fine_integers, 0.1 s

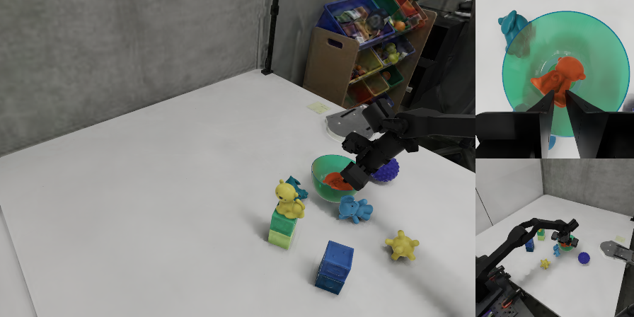R 561 -154 83, 39 13 -91, 15 -99 -8, 12. Camera 299 490 675, 57 -51 -65, -65 -76 2
56080,-15353,8331,-29626,-2020,-6166,1172

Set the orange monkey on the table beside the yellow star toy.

56088,-15087,13256,-29717,-449,-6446,654
